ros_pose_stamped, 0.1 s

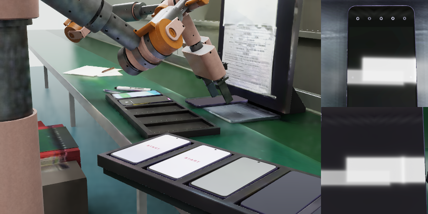R 594 -72 71, 49 -1 -87, -1 -100 1, 75. L 668 104 79, 49 0 -87, 1 -100 0, 78. Camera -8 -1112 330, 36 90 -24, 93 -37 0
right_pose: {position: {x: 0.5935, y: -0.0721, z: 0.0715}, orientation: {x: 0.967, y: -0.005, z: 0.254, w: 0.005}}
right_gripper: {position: 0.0749}
left_pose: {position: {x: 0.6681, y: 0.1037, z: 0.0795}, orientation: {x: -0.967, y: -0.006, z: -0.256, w: 0.001}}
left_gripper: {position: 0.0780}

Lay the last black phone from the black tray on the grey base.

right_pose: {position: {x: 0.6439, y: -0.0783, z: 0.0689}, orientation: {x: 0.967, y: -0.001, z: 0.255, w: 0.003}}
right_gripper: {position: 0.0577}
left_pose: {position: {x: 0.6682, y: 0.1037, z: 0.0796}, orientation: {x: -0.967, y: -0.006, z: -0.256, w: 0.001}}
